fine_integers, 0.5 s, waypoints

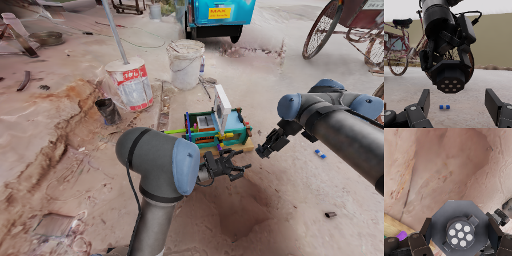R 419 -275 247, -35 50 -79, -80 27 53, 66. L 390 -196 227, 26 -94 22, -96 -26 4, 66. Camera 94 4 750, 66 6 -75, 6 -100 -3
41882,-27484,24738,15781,-24842,-10105,6628,39020,-19629,22709,12300,-8931,14938,6604

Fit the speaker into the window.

41048,-26933,25138,15626,-24841,-10238,2676,39638,-21595,23209,12310,-8947,15076,6618
